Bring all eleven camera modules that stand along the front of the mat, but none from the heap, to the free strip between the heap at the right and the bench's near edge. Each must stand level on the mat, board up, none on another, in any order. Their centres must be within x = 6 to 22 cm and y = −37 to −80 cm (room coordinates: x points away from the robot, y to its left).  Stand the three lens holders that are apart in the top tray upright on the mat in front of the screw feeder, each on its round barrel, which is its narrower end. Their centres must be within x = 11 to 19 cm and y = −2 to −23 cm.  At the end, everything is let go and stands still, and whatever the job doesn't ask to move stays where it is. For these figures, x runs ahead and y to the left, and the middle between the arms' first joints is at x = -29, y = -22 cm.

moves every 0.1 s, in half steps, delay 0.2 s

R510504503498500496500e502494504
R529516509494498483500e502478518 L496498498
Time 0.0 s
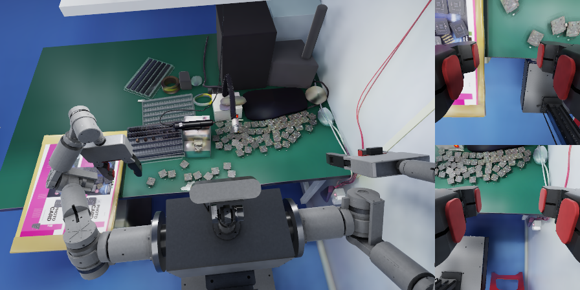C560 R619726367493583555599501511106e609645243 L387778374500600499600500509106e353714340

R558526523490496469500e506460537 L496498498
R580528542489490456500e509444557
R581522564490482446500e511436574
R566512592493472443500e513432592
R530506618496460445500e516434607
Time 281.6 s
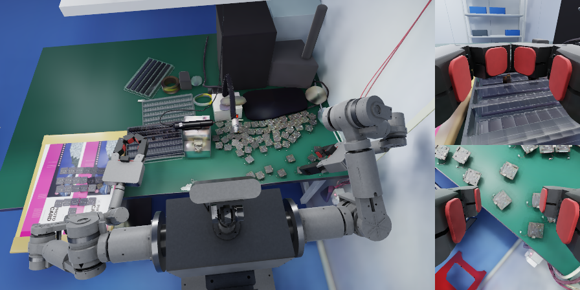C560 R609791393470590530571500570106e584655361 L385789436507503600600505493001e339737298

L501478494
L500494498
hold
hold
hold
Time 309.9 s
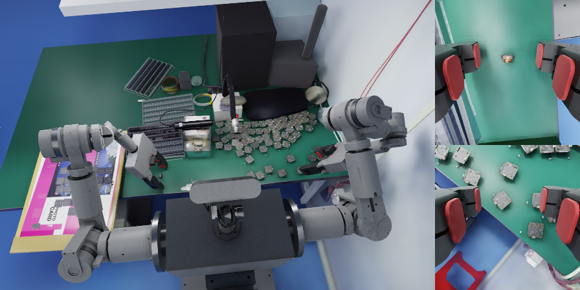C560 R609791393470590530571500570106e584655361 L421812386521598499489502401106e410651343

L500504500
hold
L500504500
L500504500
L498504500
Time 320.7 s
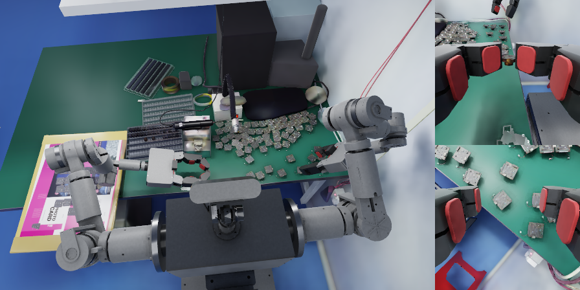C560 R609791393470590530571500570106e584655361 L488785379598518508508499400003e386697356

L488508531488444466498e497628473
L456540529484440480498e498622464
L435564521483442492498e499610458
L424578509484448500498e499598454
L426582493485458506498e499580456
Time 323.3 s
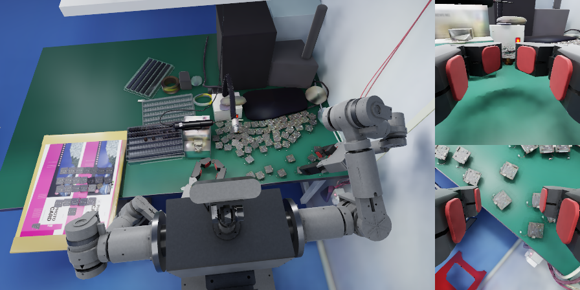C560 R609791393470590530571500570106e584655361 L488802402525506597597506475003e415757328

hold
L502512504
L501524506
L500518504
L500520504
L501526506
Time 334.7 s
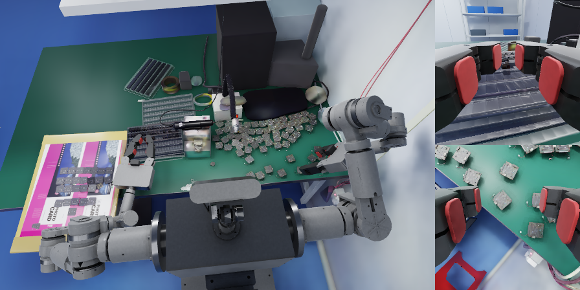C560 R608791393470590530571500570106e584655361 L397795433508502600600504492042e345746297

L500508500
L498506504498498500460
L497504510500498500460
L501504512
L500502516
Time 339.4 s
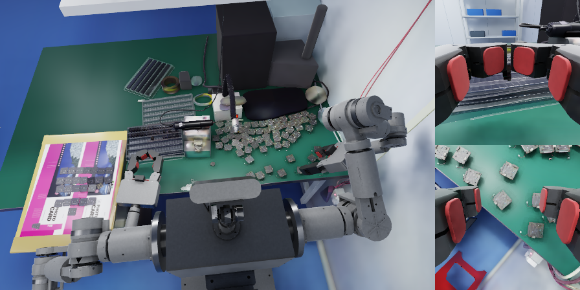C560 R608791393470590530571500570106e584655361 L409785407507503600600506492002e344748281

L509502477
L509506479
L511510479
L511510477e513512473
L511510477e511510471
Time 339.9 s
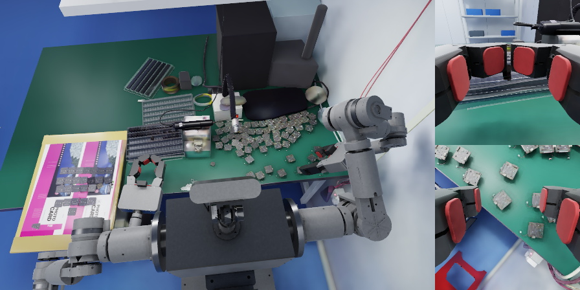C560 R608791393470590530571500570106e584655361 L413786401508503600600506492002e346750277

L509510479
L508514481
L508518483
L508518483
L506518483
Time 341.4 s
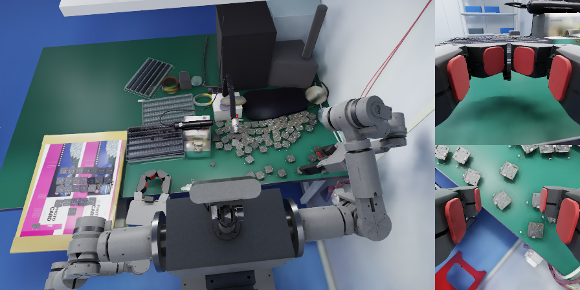C560 R608791393470590530571500570106e584655361 L418802388508503600600506492002e356758269

L500516500
L500520500
L500514500
L498506500
L498504502
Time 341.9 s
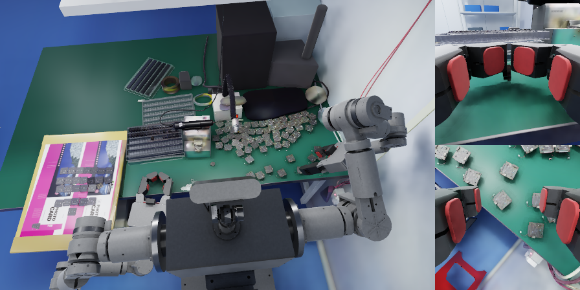C560 R608791393470590530571500570106e584655361 L419807388508503600599506492002e358760270

L500506500
L500506500
L498502498500500500540
L499498494500500500540
L499500492500500500540
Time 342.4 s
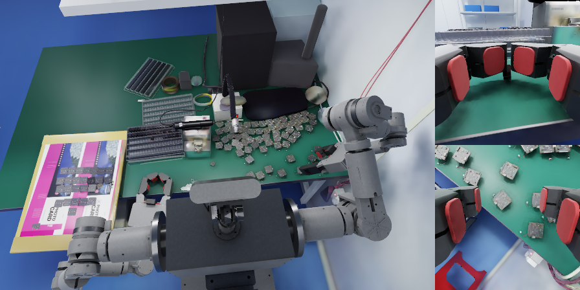C560 R608791393470590530571500570106e584655361 L419808388508503600600506492018e359760270

L499498492500500500540
L499492494500500500540
L499488494500500500528
L498468496500500500513
L500450500
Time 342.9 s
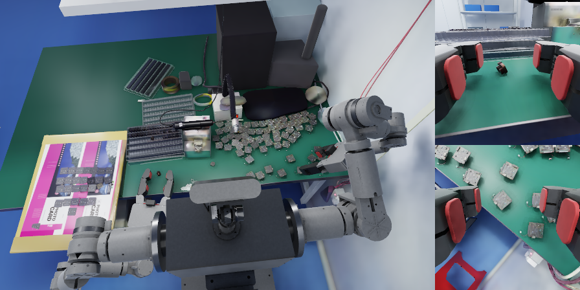C560 R608791393470590530571500570106e584655361 L419808387508503600599506492105e358760269

L500468500
L500494500
hold
hold
hold
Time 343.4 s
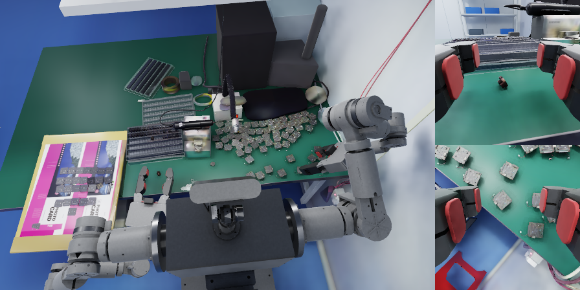C560 R608791393470590530571500570106e584655361 L418800387508502600600506492106e355757269

hold
L504496500e502502502
L517488506502504496500e501504512
L537478514507508491500e501506526
L554466520510512487500e504508539
L568454522510516485500e502506553
L580446523512522483500e501504563
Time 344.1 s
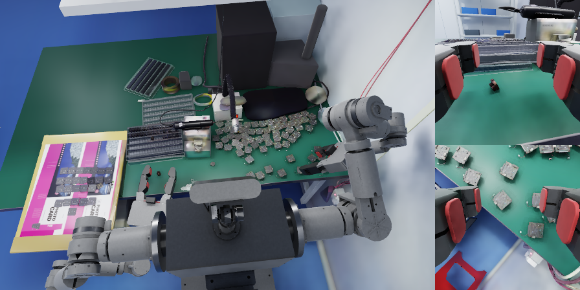C560 R608791393470590530571500570106e584655361 L426798389514499599599501486106e356758274

L588440522514526482500e502500573
L597434517514528482500e504498583
L597434511512530483500e506490589
L598436507512534483500e503480595
L590440503512536485500e505472595
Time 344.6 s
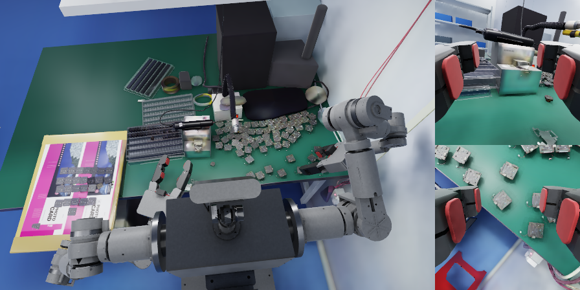C560 R608791393470590530571500570106e584655361 L450782393536484592592488462106e356757293

L583446496509536489500e503462597
L571454492507536493500e503452597
L559462493504536496500e501440595
L545472495504536500500e502432589
L529482497502532504500e503426581
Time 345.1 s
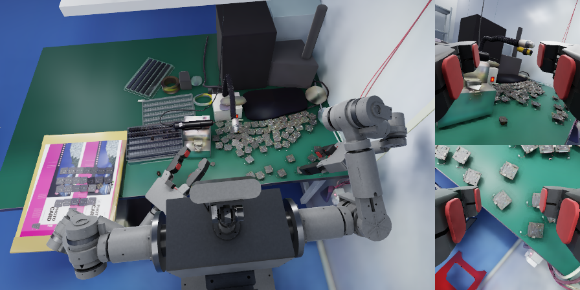C560 R608791393470590530571500570106e584655361 L472770392563474574572483433106e358747318

L514488504499528508500e501418575
L499496508497526510500e502416565
L484494516497522512500e501412557
L473494523496516514500e501414546
L464494528496512514500e502416536
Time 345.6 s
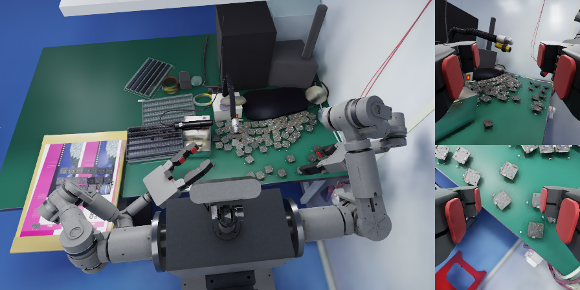C560 R608791393470590530571500570106e584655361 L474768393581481555553485417106e358727336

L458492531496508514500e503420529
L456490533496506514500e502424520
L456488531497504512500e500434514
L459486527497502510500e501444508
L465488522497500508500e501456506
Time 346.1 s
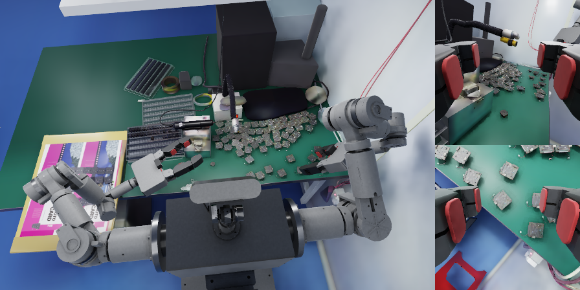C560 R608791393470590530571500570106e584655361 L464767400587494549548488413106e359707344

L476490517e500470502
L487492511e500484500
L496496504e500492500
hold
hold
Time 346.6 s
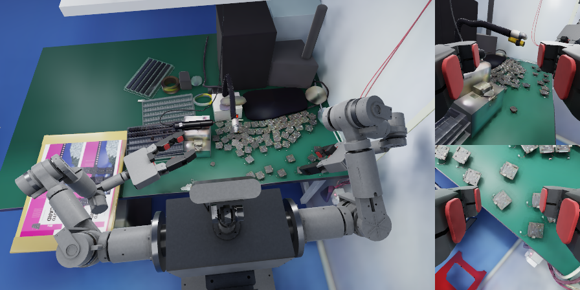C560 R608791393470590530571500570106e584655361 L458765404587497549549488414106e360698346

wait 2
L507510489497504506500e507486505
L526542465492516519500e530462520
L536582438488530535500e559438533
L511618421484536552500e584418536
L461634423484534569500e603396530
L394630443487526577500e613390515
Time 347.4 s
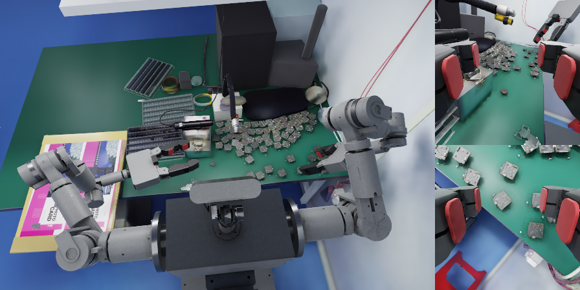C560 R608791393470590530571500570106e584655361 L463781392592523532534490407106e371687350

L338602473491516579500e611396499
L315564498495508574500e600410488
L333526513499502558500e580434483
L390504513502498536500e548460485
L455498507502500514500e519484494
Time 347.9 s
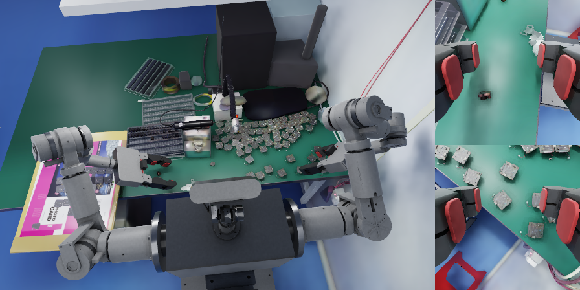C560 R608791393470590530571500570106e584655361 L422804386558580517525503403106e395664352

L492498501
hold
hold
hold
L495508507504494500460
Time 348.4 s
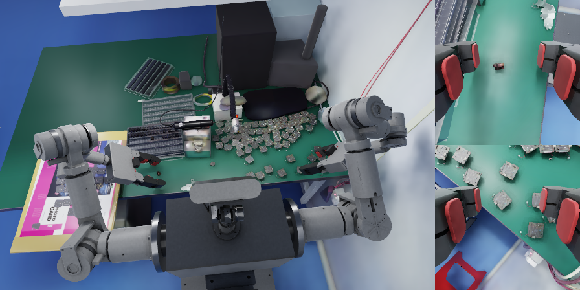C560 R608791393470590530571500570106e584655361 L419804386555582517525504403106e399660351

L490514517508488503460
L488516521509484505491
L490512515508490503490
L495516507504496500506
L497524506
L500524504500500500508e507524513
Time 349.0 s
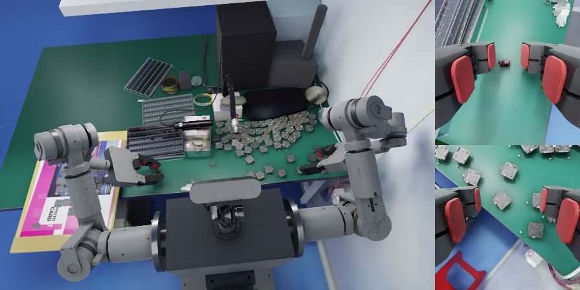C560 R608791393470590530571500570106e584655361 L417807390552581527533510406040e399661351

L500518502e509520511
L500514500
L500510500
L500508500500500500510
L500506500
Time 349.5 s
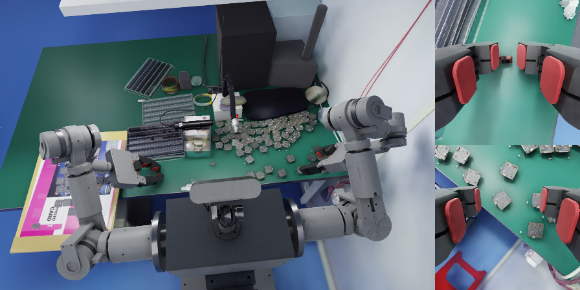C560 R608791393470590530571500570106e584655361 L417812390552581527533510406055e399666353

hold
L500500500500500500507
L500500500500500500506
hold
hold
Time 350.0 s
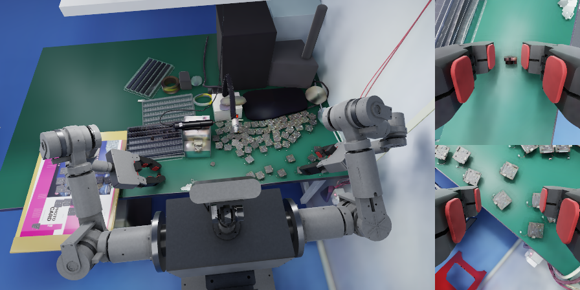C560 R608791393470590530571500570106e584655361 L417812389552581526533510406050e399666353

L500500500500500500508
hold
hold
hold
L500500500500500500511
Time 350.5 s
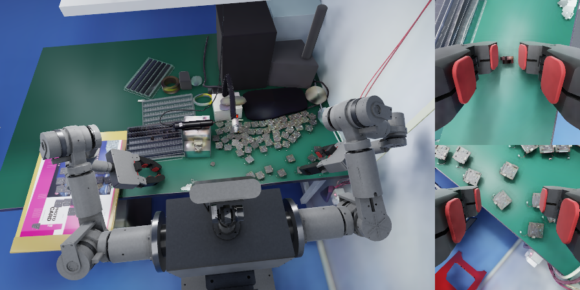C560 R608791393470590530571500570106e584655361 L417812389552581526533510406041e399666353

hold
hold
L500500500500500500509
hold
hold
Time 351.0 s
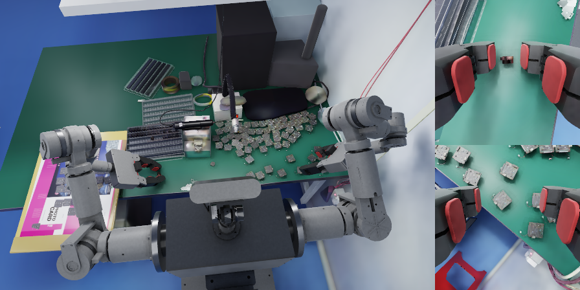C560 R608791393470590530571500570106e584655361 L418812389552581526532510406055e399666353

L500500500500500500505
L500500500500500500507
hold
hold
L500500500500500500508
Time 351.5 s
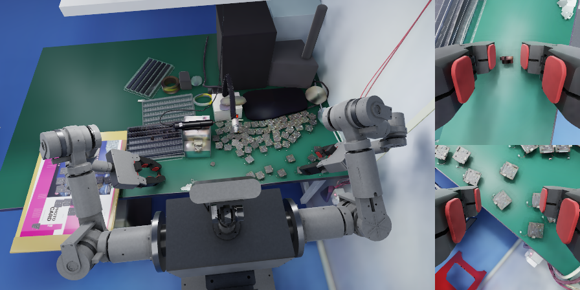C560 R608791393470590530571500570106e584655361 L418812389552581526532510406040e399666353

hold
hold
hold
L500500500500500500511
hold
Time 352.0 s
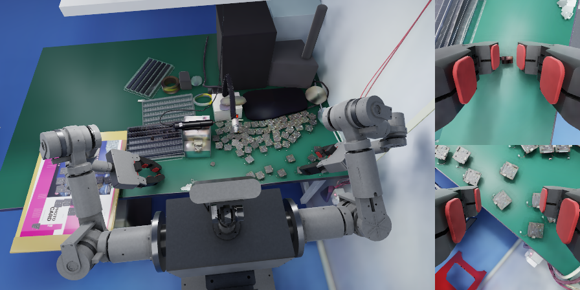C560 R608791393470590530571500570106e584655361 L418812389552581526532510406055e399666353

hold
L500500500500500500507
L500500500500500500507
hold
hold
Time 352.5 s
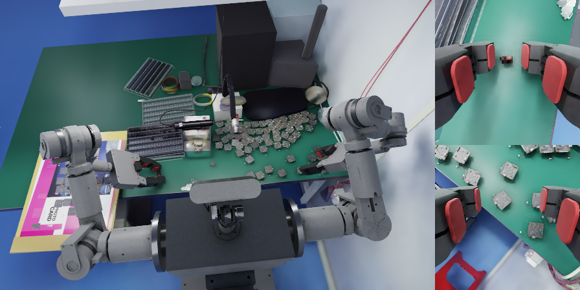C560 R608791393470590530571500570106e584655361 L418812389552581526532509406051e399666353

L500500500500500500508
hold
hold
hold
L500500500500500500510
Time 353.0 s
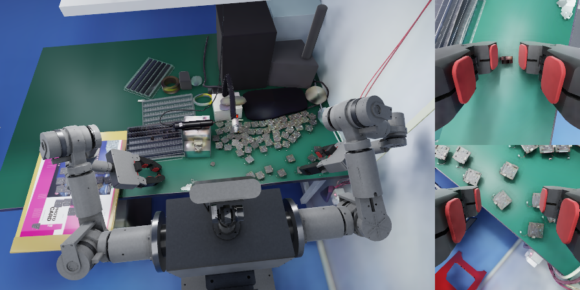C560 R608791393470590530571500570106e584655361 L418812389552581526532509406041e399666353

hold
hold
L500500500500500500507
L500500500500500500506
hold
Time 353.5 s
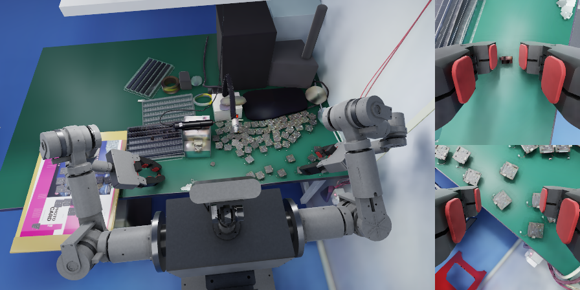C560 R608791393470590530571500570106e584655361 L418812389552581526532509406055e399666353

hold
L500500500500500500509
hold
hold
L500500500500500500506
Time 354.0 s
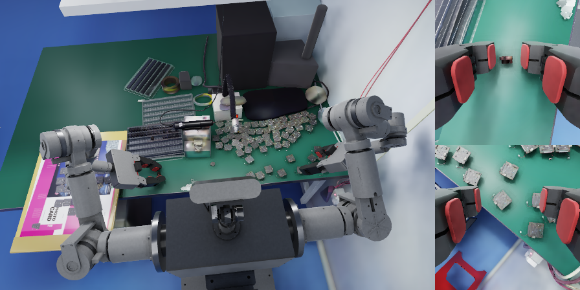C560 R608791393470590530571500570106e584655361 L418812389552581526532509406043e399666353

L500500500500500500507
hold
hold
L500500500500500500508
L500500500500500500505
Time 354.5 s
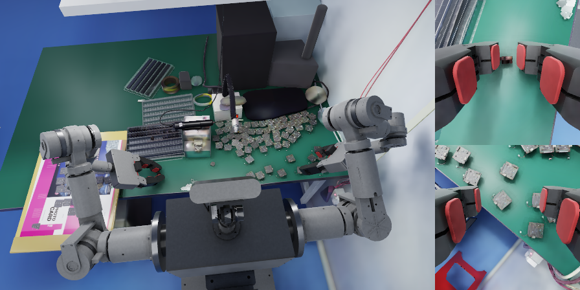C560 R608791393470590530571500570106e584655361 L418812389552581526532509406050e399666353

hold
hold
L500500500500500500510
hold
hold
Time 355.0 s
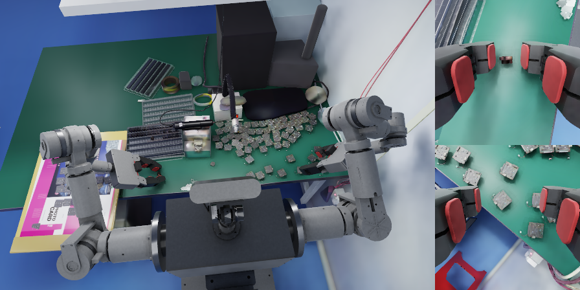C560 R608791393470590530571500570106e584655361 L418812389552581526532509406054e399666353

L500500500500500500506
L500500500500500500507
hold
hold
L500500500500500500507
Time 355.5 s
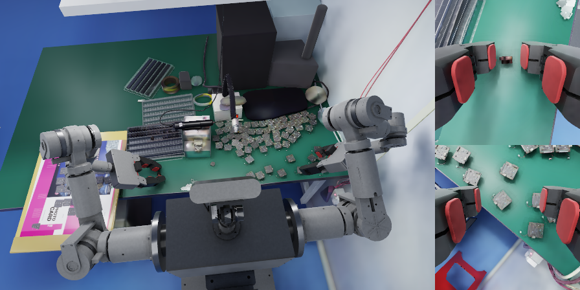C560 R608791393470590530571500570106e584655361 L418812389552581526532509406041e399666353

L500500500500500500506
hold
hold
L500500500500500500511
hold
